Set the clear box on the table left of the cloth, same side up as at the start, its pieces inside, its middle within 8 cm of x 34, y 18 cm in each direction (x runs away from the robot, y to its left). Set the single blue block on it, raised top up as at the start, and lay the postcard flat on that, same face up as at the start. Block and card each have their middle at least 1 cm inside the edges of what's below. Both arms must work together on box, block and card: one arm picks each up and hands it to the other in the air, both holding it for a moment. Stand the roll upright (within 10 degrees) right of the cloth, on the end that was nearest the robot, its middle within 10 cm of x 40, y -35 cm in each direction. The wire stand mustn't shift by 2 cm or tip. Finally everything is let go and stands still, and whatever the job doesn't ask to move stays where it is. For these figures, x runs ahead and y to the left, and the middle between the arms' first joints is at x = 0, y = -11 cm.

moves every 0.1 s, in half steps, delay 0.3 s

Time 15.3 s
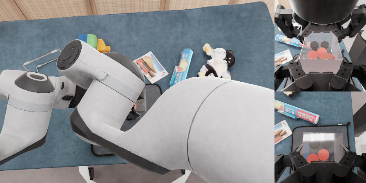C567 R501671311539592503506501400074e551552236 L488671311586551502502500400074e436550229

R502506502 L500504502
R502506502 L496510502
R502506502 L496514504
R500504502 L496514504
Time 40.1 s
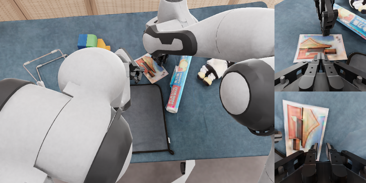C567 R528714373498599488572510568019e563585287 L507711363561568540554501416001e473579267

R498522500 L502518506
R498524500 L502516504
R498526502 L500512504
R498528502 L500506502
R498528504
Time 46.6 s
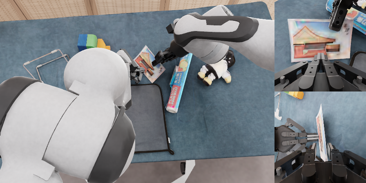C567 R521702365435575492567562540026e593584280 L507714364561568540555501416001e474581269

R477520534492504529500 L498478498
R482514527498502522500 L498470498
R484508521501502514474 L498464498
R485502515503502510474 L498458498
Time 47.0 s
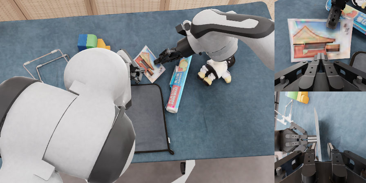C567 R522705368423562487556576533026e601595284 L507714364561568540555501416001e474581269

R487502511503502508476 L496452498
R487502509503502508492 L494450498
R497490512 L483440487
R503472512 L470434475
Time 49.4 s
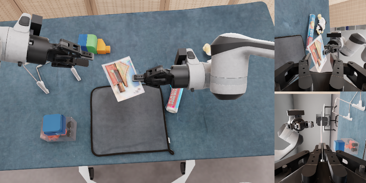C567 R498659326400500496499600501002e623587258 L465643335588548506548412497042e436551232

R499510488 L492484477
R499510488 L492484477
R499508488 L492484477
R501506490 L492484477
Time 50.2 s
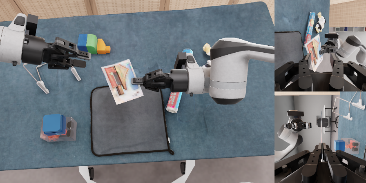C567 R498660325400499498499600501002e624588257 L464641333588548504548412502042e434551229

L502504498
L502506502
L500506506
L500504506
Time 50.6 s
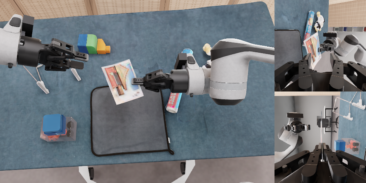C567 R498660325400499498499600501002e625588257 L463640331588547505547412503042e433550227

L500504506
L500504506
L500504506
L500504506
L500504506
L500504506
L502504506
L502504506
L502504504
L502504504
L502504504
L500502504
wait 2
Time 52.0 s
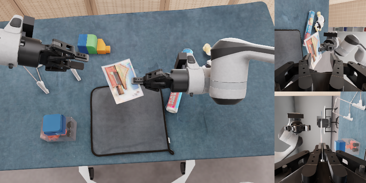C567 R497660325400499498499600501002e625588257 L463640331588547505547412503042e433550227

hold
hold
hold
L506510500501502492500
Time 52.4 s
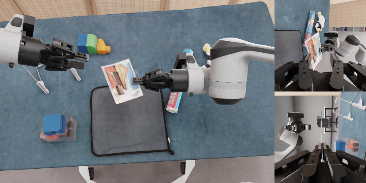C567 R497660325400499498499600501002e625588257 L463641331588548505548412503042e434551228

L510522503501502484500
L517540509502500470500
L519558516503498460500
L520578522502498450500
L520594526503498444500
L521592532502498446500
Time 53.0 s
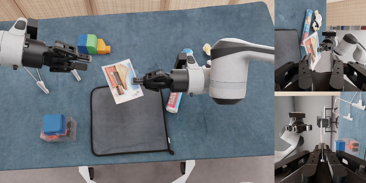C567 R498660325400499498499600501002e625589257 L466643331592539503539408501042e436553235

L523588536504496448500
L537564533503498462500
L552538530504498472500
L558510525503498482500
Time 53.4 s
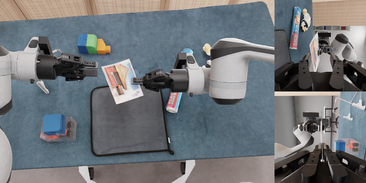C567 R497660325400499498499600501002e625589257 L471657333599513504513401501042e441561254

L562486521505496488500
L549476516505496492500
L535476513504494496500
L519480512504494498500
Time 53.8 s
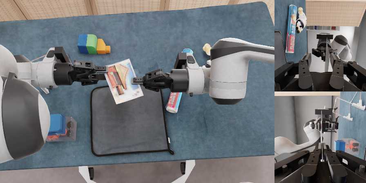C567 R498660325400499498499600501002e625588257 L479665335600502503502400502042e445569267

L507480511504492498500
L501480510504492498460
L499480510502492498460
L499480510502492498460
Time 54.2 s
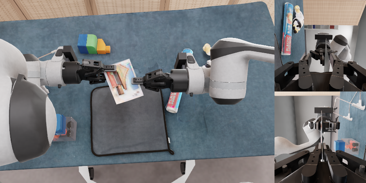C567 R498660325400500498500600501002e624588257 L484664335600501502501400501042e447569267

L499480510502492498474
R498492498 L497486508502492500489
R496490496 L496494504500494500500
R497492494 L498496504
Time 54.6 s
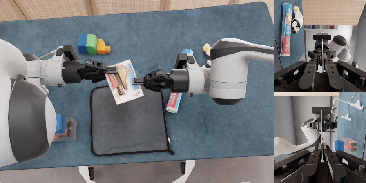C567 R498661326400501499501600500002e624588257 L484662336600501502501400500002e446569266

R497492494 L498498504
R497494494 L498498504
R498494494
R498496494
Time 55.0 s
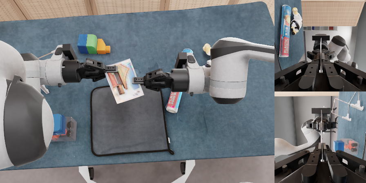C567 R498661326400500499500600500002e624588257 L484662336600501504501400500002e446568265

R498496494 L500502504
R500498494 L500502504
R500498494 L500502504
R500498494 L500502504
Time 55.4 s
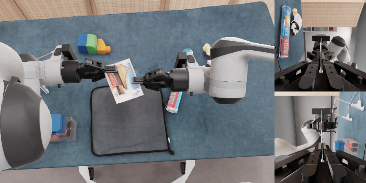C567 R498660326400500498500600501002e624588257 L484661336600500505500400500002e446567265

R500498494 L500502504
R500498494498500502519 L500502504
R500498494498500502519 L500504504
R500500494498500502519 L500504504
R504506504500502500506 L502500496
R507508515 L505498492
R507508517 L505498492
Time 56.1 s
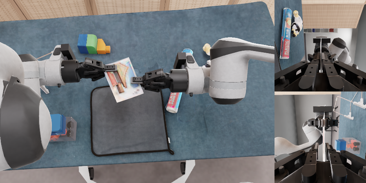C567 R497659323400498496498600500021e624588257 L483662338600502507502400500002e446567264

R505508516 L505498492
R503508514 L502498494
R501508512 L500500494
R499506510 L500502496
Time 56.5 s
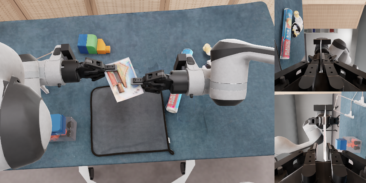C567 R497659323400498497498600500021e624588256 L484662337600501507501400500002e446567264

R497504508 L498504496
R518502505 L479506488
R538502503 L459506481
R568510506495498488540 L424506470
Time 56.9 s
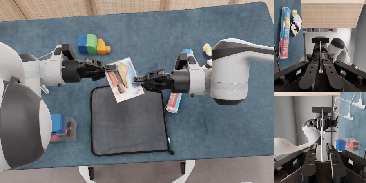C567 R498660325400499499499600500021e625588256 L484661337600500506500400500002e446567265

R592518506490494475540 L397506461
R596534508480492452540 L366510449
R590548509473488434540 L350512440e437506507
R580564509467484413527 L341514433e431512508
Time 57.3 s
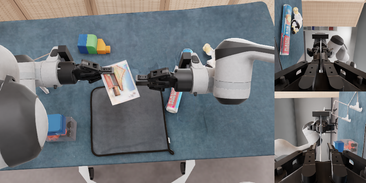C567 R504661328400501500501600499036e624586254 L477661333600501504501400502002e443567265

R571574510462482399514 L341514431504496498497
R571580512459480390500 L341512433506498498497
R575582518457482384500 L343514435
R578576522459484386500 L352522442506502500497
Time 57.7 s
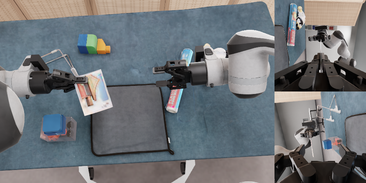C567 R517669332404528496529594484076e615576252 L454662324600501505500400502002e434568265

R582566525461486390500 L360530446
R580556525464488403500 L397558463
R578550522465492413500 L428586476504504500497
R571542520468494427500 L465602489504504500497e463578557
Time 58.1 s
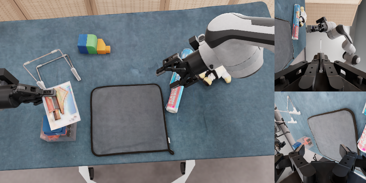C567 R526683336434571478575560472076e595566259 L431662313600500507500400502002e424572267

R563538517471496437500 L488608495504506500497e469580556
R549532516478498452500 L500592498506506500497
R539530515481498462500 L500576502506506500497
R529522510486500475500 L498554504508504503497
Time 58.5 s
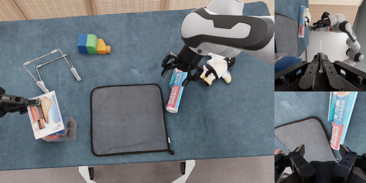C567 R535690339468588463593521469076e584567267 L422673310600500507500400503002e418580272

R523512508490500481500 L494538505508502503497
R520504504493500487500 L494524505508500503497
R518498501495500490500 L494516505508500503497
R516494499495500492500 L494512505508498503497
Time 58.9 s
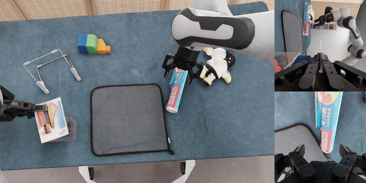C567 R538694341481588458595506469076e581570272 L423682309600499505499400503002e416587277

R516494499497500492500 L496510506506498502497
R514496499497498492500 L496510506506498502497
R510496499497500494500 L496510506506498502497
R506498498 L498510506506500502497
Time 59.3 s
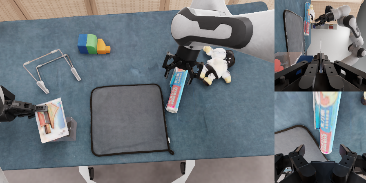C567 R539694341482588457595504468076e581571273 L422683310600499505499400503002e415588277

L498508504
L500506504
L500504502
L500506502
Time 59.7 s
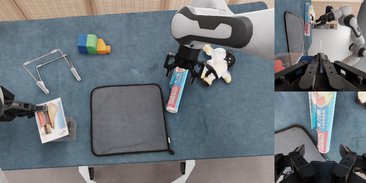C567 R541694341485588455595501468076e581571273 L422684310600500505500400500002e415588277

L500504500
L500504500
L500504500
R499514490 L500504500500498500519
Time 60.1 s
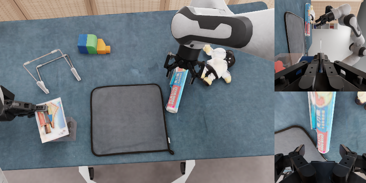C567 R541694341484588455595501468076e581572274 L422684310600500504500400500002e415588278

R500530478 L500504500500498500519
R499552464 L500504500500498500519
R498570452 L500500502500498500507
R494578449 L482494503
R492576449 L466490503
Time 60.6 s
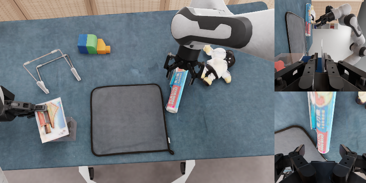C567 R541696339484588454595500469076e582572274 L422685310600501505501400500021e415588278

R492568455 L444488501
R491562461 L430488496
R494548471 L424482492
R496538478 L423476488496504498500
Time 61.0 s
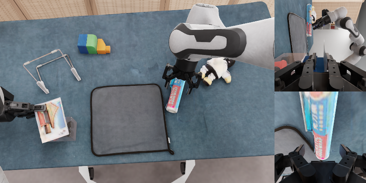C567 R540707333484587453595500469076e582574276 L419686311600502506502400499021e413590278

R499522486 L431468484494506498500
R501512490 L439462485492508497500
R503506492506502498460 L455464484492508499500
R502504494506502498460 L467468485492508499500
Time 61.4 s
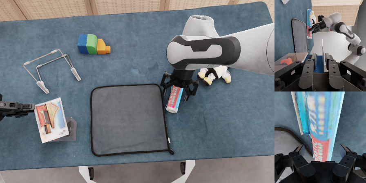C567 R539713330484587453595500469076e582576278 L408684311600501509501400497021e408592277

R503504492506502498460 L481476486492508499500
R503504492504500498460 L491480485492508499500
R503502490504500498460 L495484486492508499500
R503502490504500498460 L497486484492508499500
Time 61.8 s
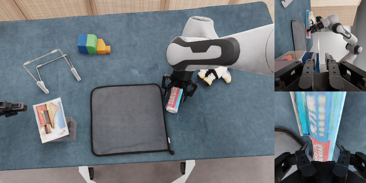C567 R538714330484587454595501468043e583576278 L402681311600500508501400497021e405593276

R503502490504500498460 L497486484492508499500
R503502490 L497486484492506499500
R505482490506498500490 L497488488494504500500
R505462490508496501490 L498492494
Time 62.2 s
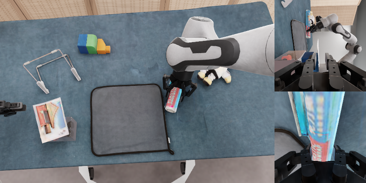C567 R538714330484588454595501468042e582576278 L402681311600500507500400497021e405593276

R508450495518488505490 L500494496
R510438497529480512490 L502496500
R516434499543468520490 L504498500
R524436496552462524490 L504498500
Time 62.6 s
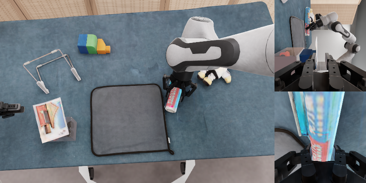C567 R538713330484588456595501469042e583574276 L401680309600500506500400500021e405593276

R529440492558458527490
R531444488560454527490
R535450485562454525490
R538454483564452523490
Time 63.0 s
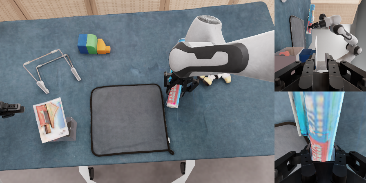C567 R538707334479594474598518488042e584568268 L402679309600500505500400500021e405593276

R542460481564454521490
R544468480564454521490
R546474478564454521490
R542478481564454523490
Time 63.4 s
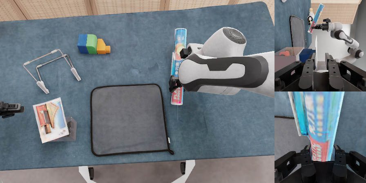C567 R541700334466594499592533519042e588561256 L402679309600500505500400500021e405593276

R531484487564454531490
R523484494565452539490
R518486497567452544490
R516486499568452548490
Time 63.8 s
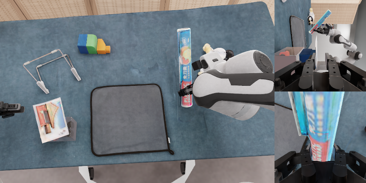C567 R549698331459589517582528550042e602563246 L402679309600500505500400500021e405593276

R518490499568454548490
R518492499568456546490
R514490499561462541490
R516486505555466537490
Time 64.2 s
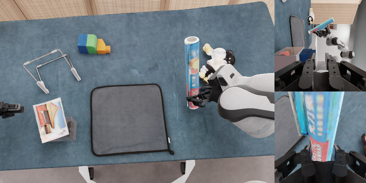C567 R555699328440575528561521576042e626579234 L402679309600500505500400501021e405593276

R515484513544474528490
R515484515536480521490
R511486515527486514490
R507488511519488510490
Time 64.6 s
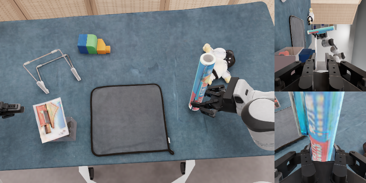C567 R557700326423556531543509590042e642601220 L402679309600500505500400500021e405593276

R505490508513492507490
R505490506510494505490
R508490505508496503490
R508490505508498503490
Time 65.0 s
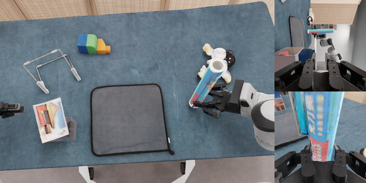C567 R558700327419549532538503592042e645611214 L402679309600500505500400500021e405593276

R506490504506498502490
R504490504504500504490
R502492502
R500494502
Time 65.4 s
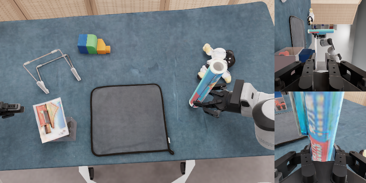C567 R558700327418549532537501593042e645612214 L402679309600500505500400500021e405593276

R498496502
hold
hold
hold
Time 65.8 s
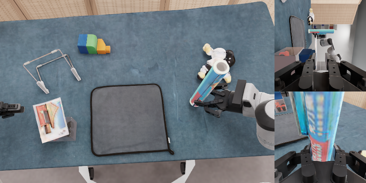C567 R559698327418546533537500593042e645614212 L402679309600500505500400500021e405593276

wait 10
R502502498
R504502498
R504502498
R504516498
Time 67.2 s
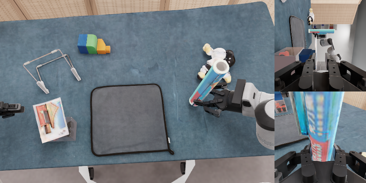C567 R558698328417546532537500593042e646614213 L402679309600500505500400500021e405593276

R504530498
R504538498
R504538500
R502528504
R501516508506500498490
R501508508508500499490
R501504508508500499490
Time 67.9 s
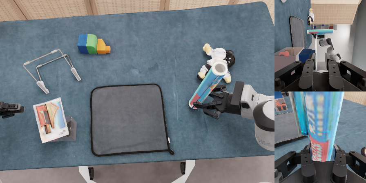C567 R558703326417547531537504593042e646615214 L402679309600500505500400500021e405593276

R501502508508500499534
R501502508508500499534
R499502508506500498534
R498502506504500500526
